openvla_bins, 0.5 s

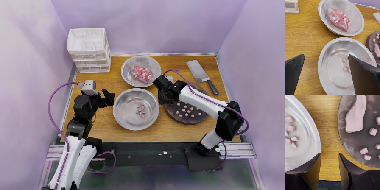R 128 42 937, -4 7 100, 100 -3 4, 33. L -196 -6 830, 24 -69 68, 94 -1 -34, 86. Camera 965, 0 -50 -87

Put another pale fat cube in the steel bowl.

175 123 151 125 148 162 98 128 128 128 128 128 128 255
